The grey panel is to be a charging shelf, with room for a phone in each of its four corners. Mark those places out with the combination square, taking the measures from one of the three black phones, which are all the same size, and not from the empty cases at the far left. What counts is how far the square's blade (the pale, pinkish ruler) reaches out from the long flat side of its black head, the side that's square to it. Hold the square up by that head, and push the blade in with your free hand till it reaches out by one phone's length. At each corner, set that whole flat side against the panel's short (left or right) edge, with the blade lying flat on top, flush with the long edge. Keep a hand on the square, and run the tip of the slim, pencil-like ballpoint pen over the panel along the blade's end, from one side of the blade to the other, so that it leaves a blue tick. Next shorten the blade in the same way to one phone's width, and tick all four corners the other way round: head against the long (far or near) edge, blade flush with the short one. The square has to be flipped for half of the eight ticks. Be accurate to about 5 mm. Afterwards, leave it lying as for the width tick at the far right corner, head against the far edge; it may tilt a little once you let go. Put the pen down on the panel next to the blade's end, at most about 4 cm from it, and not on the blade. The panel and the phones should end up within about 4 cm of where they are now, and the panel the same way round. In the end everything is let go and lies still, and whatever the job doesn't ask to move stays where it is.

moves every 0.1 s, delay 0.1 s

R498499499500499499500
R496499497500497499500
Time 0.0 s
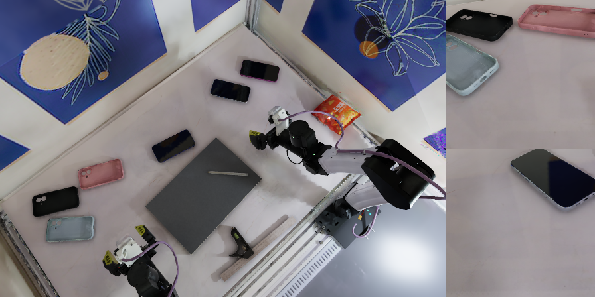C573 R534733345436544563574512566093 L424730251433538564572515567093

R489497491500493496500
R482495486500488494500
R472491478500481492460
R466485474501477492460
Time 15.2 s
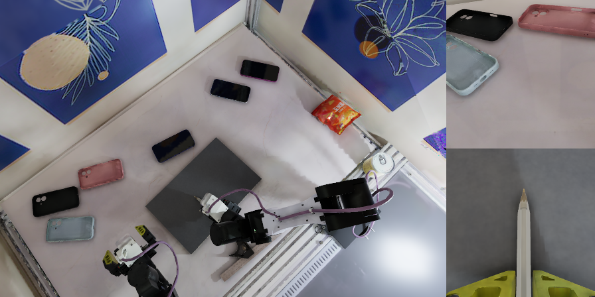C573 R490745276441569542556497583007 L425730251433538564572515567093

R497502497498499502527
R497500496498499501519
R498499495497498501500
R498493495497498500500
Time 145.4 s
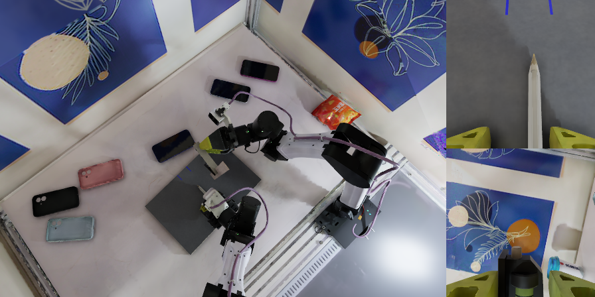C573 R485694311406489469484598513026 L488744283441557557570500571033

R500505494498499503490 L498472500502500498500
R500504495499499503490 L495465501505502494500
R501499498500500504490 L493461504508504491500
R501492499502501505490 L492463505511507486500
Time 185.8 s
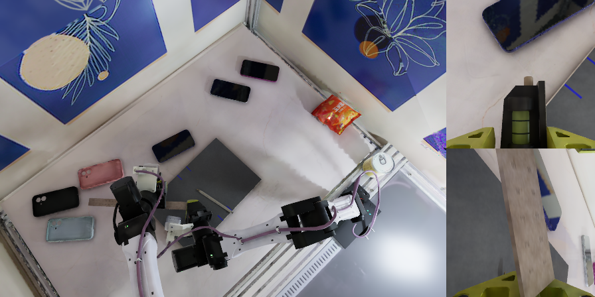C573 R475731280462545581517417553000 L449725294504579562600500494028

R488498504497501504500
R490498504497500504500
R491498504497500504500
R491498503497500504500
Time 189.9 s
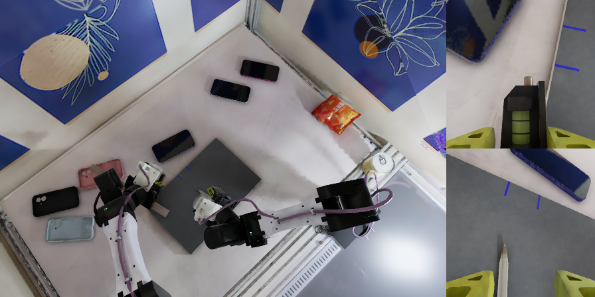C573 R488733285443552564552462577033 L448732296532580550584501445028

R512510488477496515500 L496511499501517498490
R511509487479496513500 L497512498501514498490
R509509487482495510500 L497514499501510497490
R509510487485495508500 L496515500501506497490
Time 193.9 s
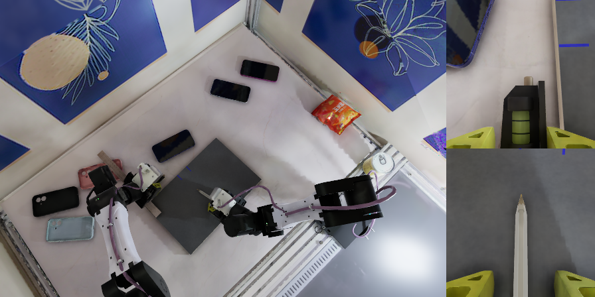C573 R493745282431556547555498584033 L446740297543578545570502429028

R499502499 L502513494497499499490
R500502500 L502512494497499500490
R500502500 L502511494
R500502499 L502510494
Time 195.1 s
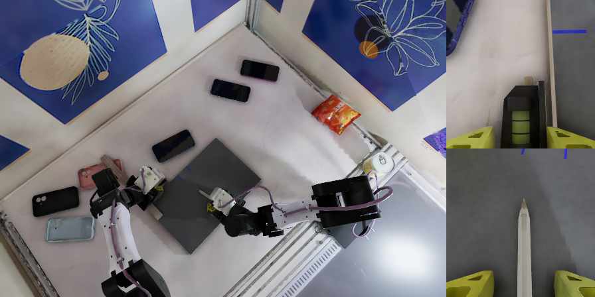C573 R492745282430554547555500583033 L447745295543579544571500429028

R502502500 L506499494
R502502500 L506500494
R502502500 L506501495
R501502500 L506501496
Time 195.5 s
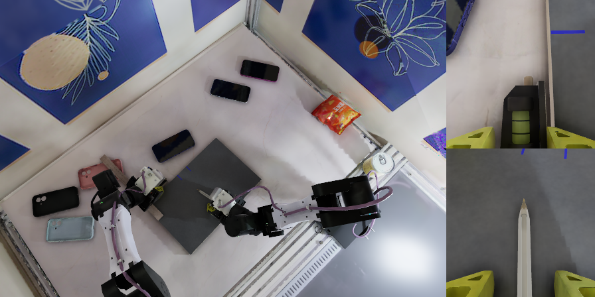C573 R492745282430554547555500583033 L447744295543579545571501430028

R501502500 L505501496
R501502500 L505501496
R501502500 L505501496
R501502500 L505501496
R501502500 L505501496
R501502500 L505501496
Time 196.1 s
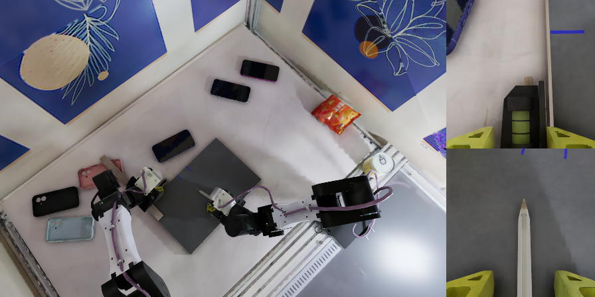C573 R492745282430554547555500583033 L447745294543578545571501430028

R501502500 L504501497
R501502500 L503501498
R501502500 L502500498
R501502500 L502500499
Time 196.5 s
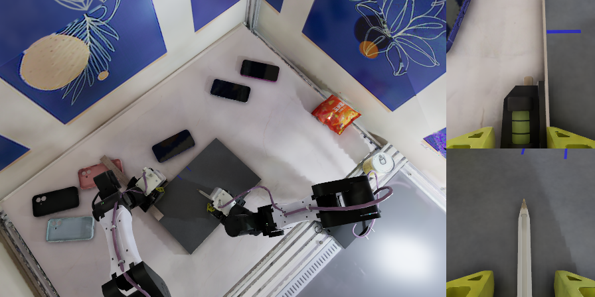C573 R492745282430554547555500584033 L448745294542579544571501430028

R501502500 L502500499
R501502500
R501502500
R501502500
R501502500500500499467 L500499500
R501502500500500499467 L500499501
R501501498499499500488 L498498503
R500501499499499500494 L496496505
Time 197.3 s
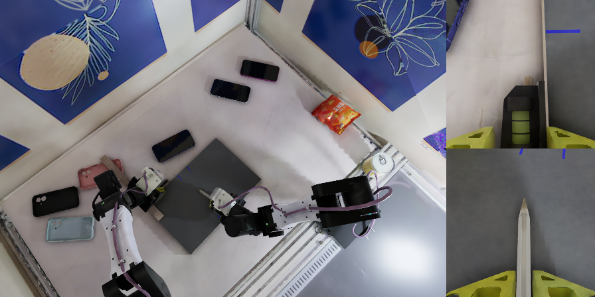C573 R493745283430554547555499583007 L448745294542579544571501430028

R500500499499500500494 L496496506500500498490
R500500499499500500494 L493495507
R500496499 L492495507
R500491499 L492496507
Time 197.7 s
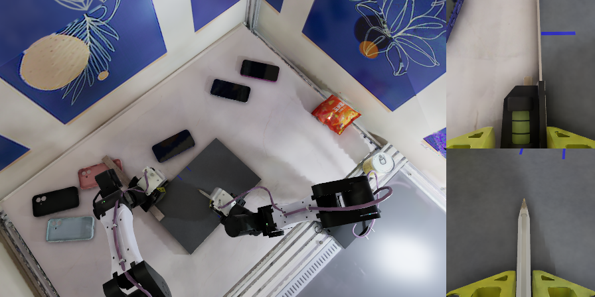C573 R493745283430554547555499583007 L449745294543580542571499429028

R499484498498500500494 L492496507
R498476497 L492496507
R493471494493501500494 L492496507
R486467491488503501494 L493496507
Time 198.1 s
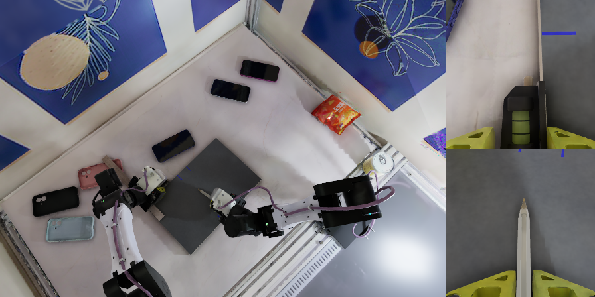C573 R494745282432556548555496583007 L448745294543580542571499429028

R476464486481505503494 L495496505
R469460481476507505494 L497497503
R465458479472509506494 L499497500
R465461479471510505494 L500499498
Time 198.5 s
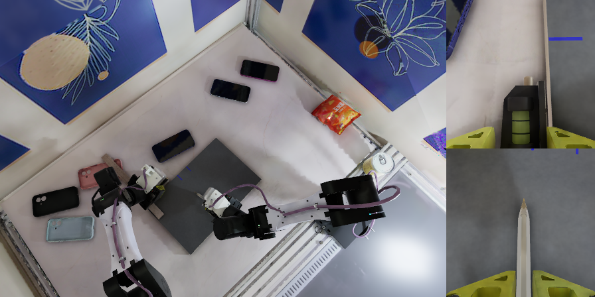C573 R489741279437566542559504581007 L448744295544579543571499429028

R468469480470511503494 L501500497
R472479480469511501494 L503501494
R475484481469511499494 L504501493
R474482482469511500494 L504500493
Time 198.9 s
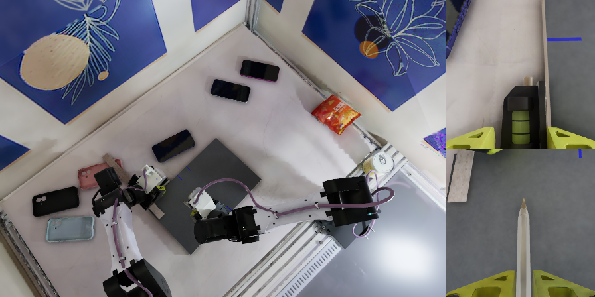C573 R479734271441575529565523572007 L448745295544579543570499429028

R472478483469512501494 L504500493
R471477482469512501494 L504501493
R472477482469511501494 L504502493
R472478482469511501494 L504502493
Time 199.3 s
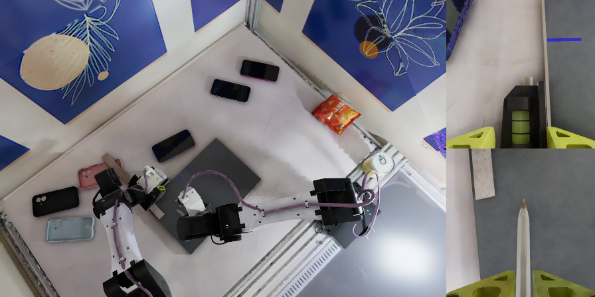C573 R472732266447584514573537557007 L448745295544578544570501429028

R474480483470511501494 L504502492
R475480483471511502494 L504502492
R478481486474509502494 L504502492
R479480488477508503494 L503502494
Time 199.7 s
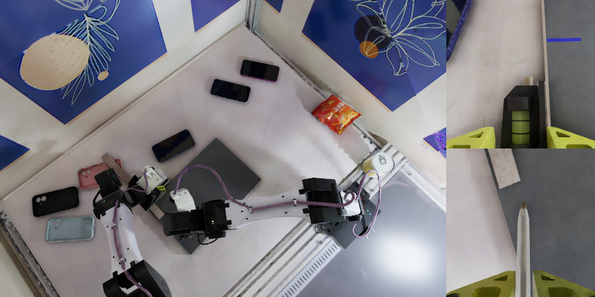C573 R467732260452587499580545540007 L449744295544578545570501429028

R480480491481507504494 L502502495
R481479493484506505494 L501502496
R483478496488505506494 L500503497
R484477498491504507494 L500503497
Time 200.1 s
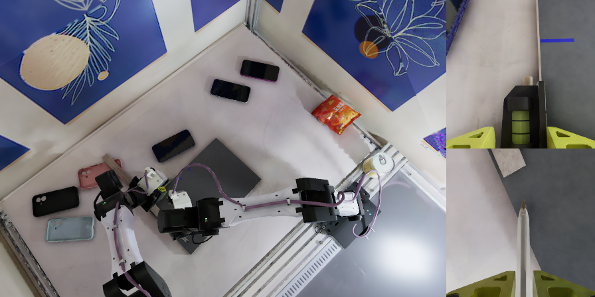C573 R465733257454588489584547529007 L449744295544578545570501429028

R484476501493503507494 L500502497
R484476502494502508494 L500502497
R483478503495502508494 L500502497
R484480503496502508494 L500502497
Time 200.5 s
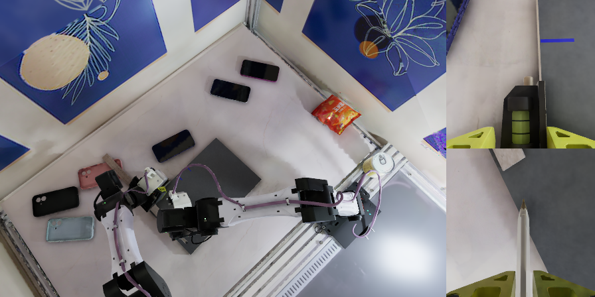C573 R465733257455588486584547526007 L449744295544578545570501429028

R484484503497502508494 L500502497
R485488502497501507494 L500502497
R484491502497501507494 L500502497
R484493503497501507494 L500502497
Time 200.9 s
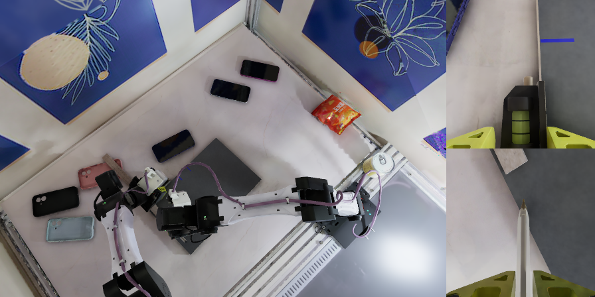C573 R464733257455588486584548525007 L449744295544578545570501429028

R483494503497501508494 L500502497
R483493503497501509494 L501502497
R483493503497501509494 L500502497
R485496502498501507494 L500502498
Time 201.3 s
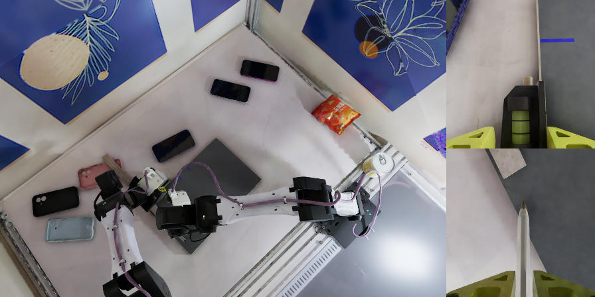C573 R463734258454588486584548524007 L449744294544578545570501429028

R486495502498501507494 L501502498
R486494502498501507494 L500502498
R487493502498501507494 L500502498
R488493502498501506494 L500502498
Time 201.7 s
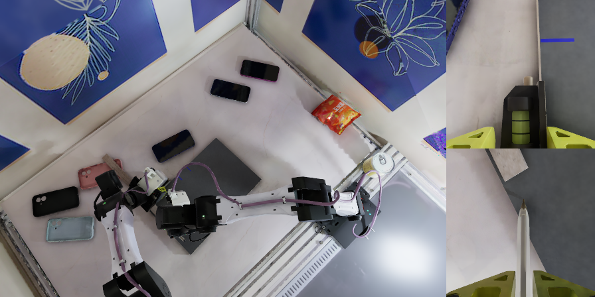C573 R463735258453587486584549524007 L449744294544578545571501429028

R488493502498501506494 L501502498
R489493502498501506494 L500502498
R490493502498501506494 L500502498
R492494501498500504494 L500502498
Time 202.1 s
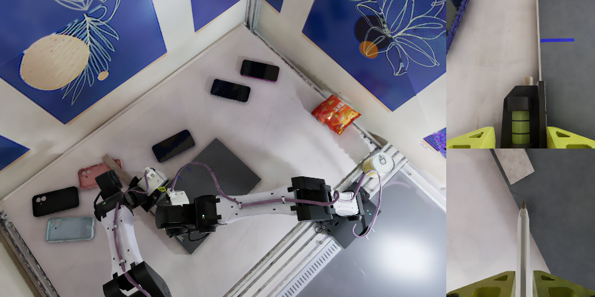C573 R461735258451586485583551524007 L449744294544578545571501429028

R495494500499500503494 L500502498
R496494499 L500502498
R497495499 L500502498
R499496499 L500502498
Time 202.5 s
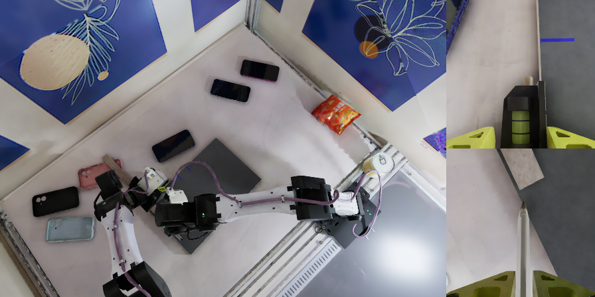C573 R460734258449585485582553523007 L449744294544578545571501429028

R499496499 L501501498
R499496499 L501501498
R499497499 L501501498
R499497499 L500501498
R499497499 L501501498
R499497499 L501501498
R499497499 L501501498
R500497500 L501501498
R500497500 L501501498
L501501498
L501501499
L501501498
L501501499
L501501499
L501501499
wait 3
L500501499498500500490
hold
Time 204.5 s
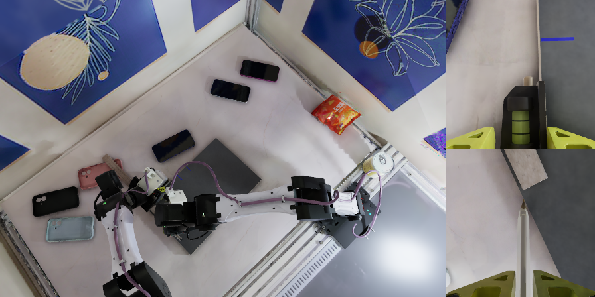C573 R460734258449584484581554523007 L449745294543578545571501429028

L499500499
L498498503501500501490
L498497504
L497497504
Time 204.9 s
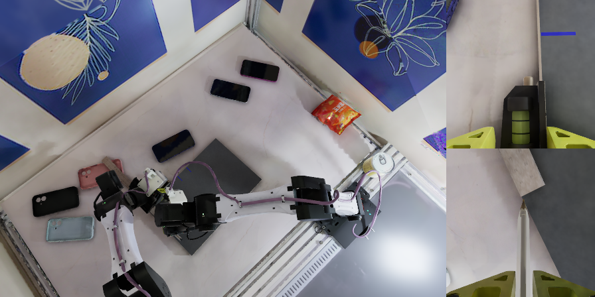C573 R460734258449584484581554523007 L449745293543580542571499430028

L497497504
L497497504
L497497504
L497497504
L498498504
L498498504
L499499504
L499499504
L499499504
L499499504
L499499504
L499499504
L499499504
L499499504
L499499504
L499499504
L499499504
L499499504
L499499503
L499499503
L499499503
L499499503
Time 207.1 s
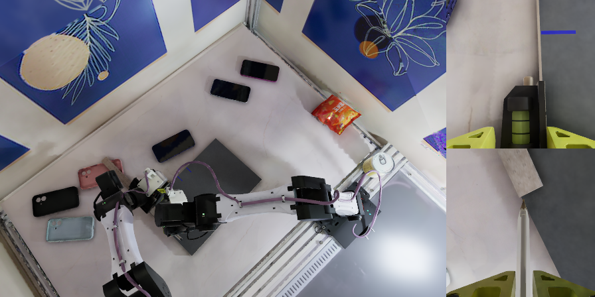C573 R460734258449585484581553523007 L449745293542580542571499430028

L500500502
L500499502
L500500502
hold
hold
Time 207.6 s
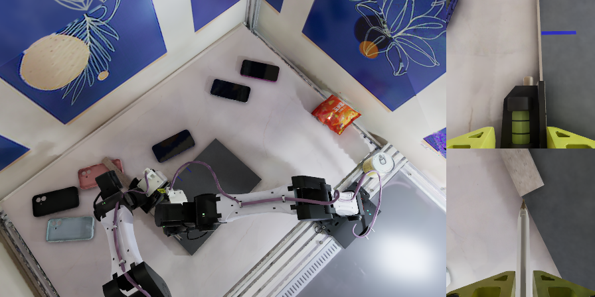C573 R460734258449584484581554523007 L449745293543580542571499430028

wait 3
R500502500
R500503500
R500506499
R500508499
R500509499
R500510500 L500500500
R500509500
R500510500
R500510499
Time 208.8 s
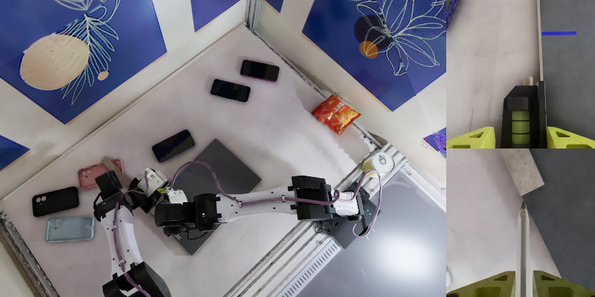C573 R460734258449584484581554523007 L449745293543580543571500430028

R500509500
R500509500
R499507500
R499505500
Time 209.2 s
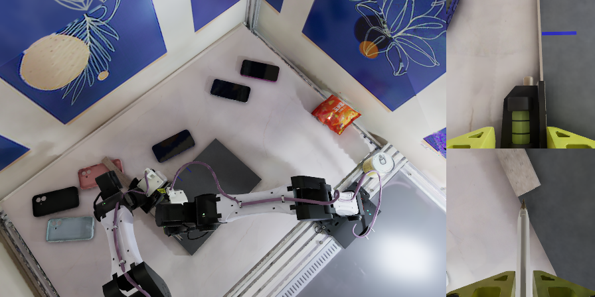C573 R460735258449584484581553523007 L449745293543580543571500430028

R500504501
R503505503
R505504504
R507502505
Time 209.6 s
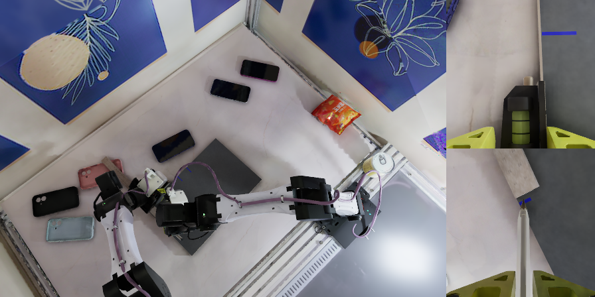C573 R460736258448584484581554523007 L449745293543580543571500430028

R509502507
R510501509
R511501510
R510501510
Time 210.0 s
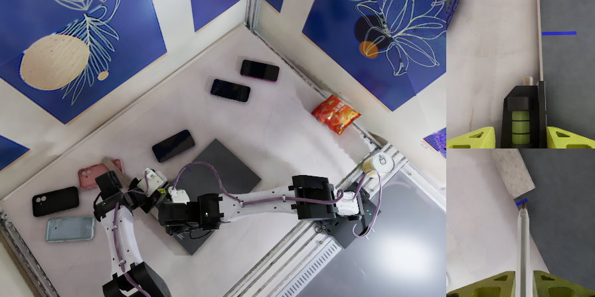C573 R461736259447583484580555522007 L449745293543580543571500430028

R510502509
R509502507
R507501505
R507502504
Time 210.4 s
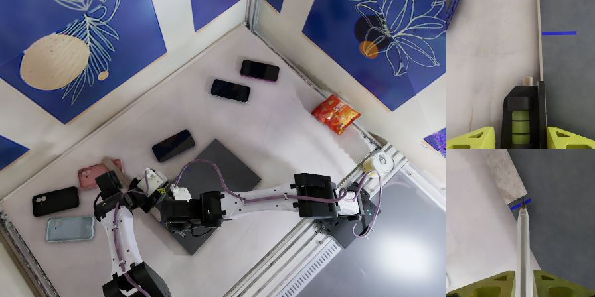C573 R462736261447583485581555521007 L449745293543580543571500430028

R506501504
R506502504
R506501503
R506501502
R506501501
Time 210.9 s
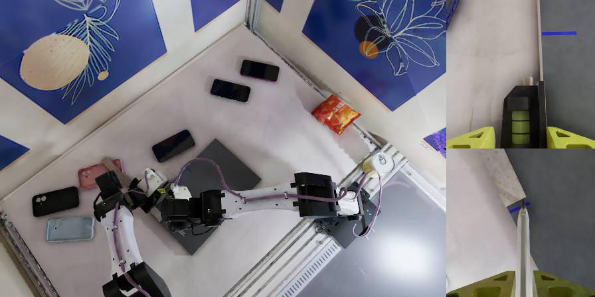C573 R462736262447583485580555522007 L449745293543580543571500430028

R505498499
R504495499
R504486497
R503479496
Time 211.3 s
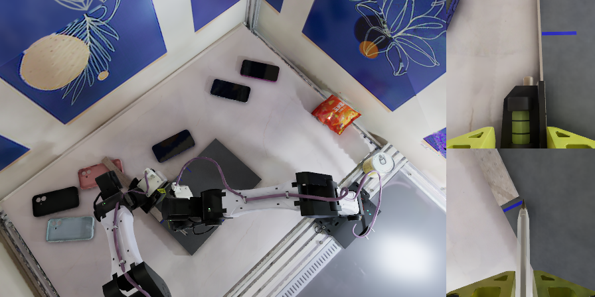C573 R464736262449585485581553523007 L449745293543580543571500430028

R503471493 L500499500
R500464491 L500497500
R497465491499501504494 L500491501
R495470493499501505494 L500485501
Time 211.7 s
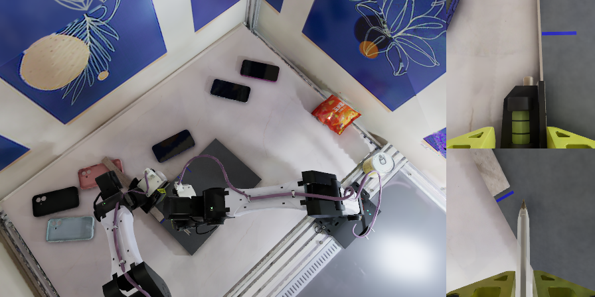C573 R467731262452586485583551523007 L449745293543580543571500430028

R494480493499501504494 L499484501
R494486493499501503494 L499479502
R493488493499501503494 L498475503501500501490
R492488493499501504494 L497472504
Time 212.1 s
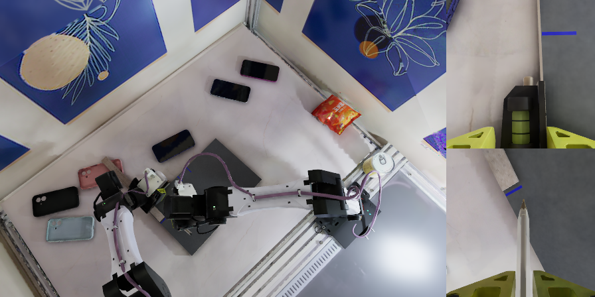C573 R468728262451586485583551523007 L449745293543580543571499430028

R491487492499501504494 L497470505
R490487492499501504494 L497467505
R491488493499501504494 L497470505
R494493496 L498469504
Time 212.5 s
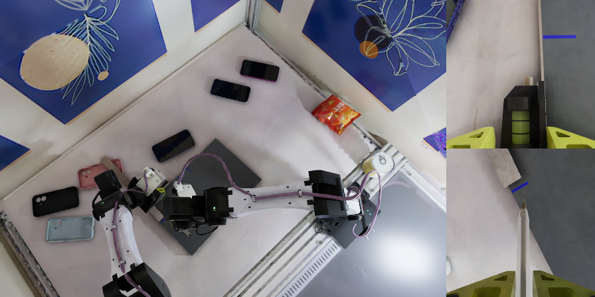C573 R467726261450585484582553523007 L449743293543580543571499430028

R498499499 L498469504
R498500501 L498470504
R498500501 L498472504
R498500501 L498474503
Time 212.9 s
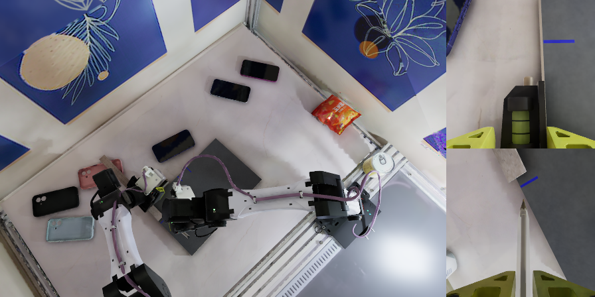C573 R466725260449585484582553522007 L448742294543580542571499430028

R498500501 L498475503
R498500500 L498475503
R498500500 L498475503503500501490
R498500501 L498478503503500501490
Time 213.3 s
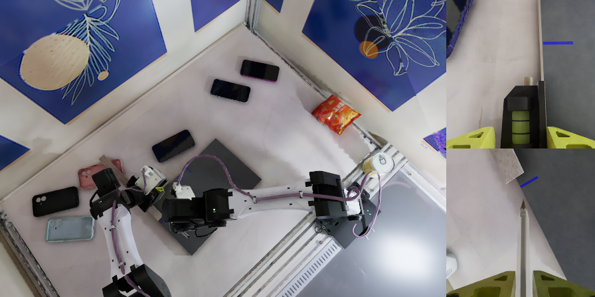C573 R466725260449585484582553522007 L448740294543580542571499430028

L499482501
L500484501
L499486501
L499489502
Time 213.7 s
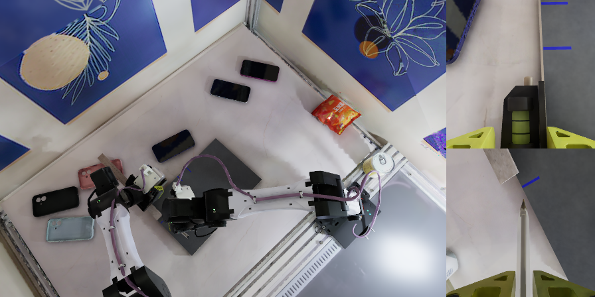C573 R466725260449584484581554522007 L448738294543580542571499430028

L499493502
L499498501
hold
hold
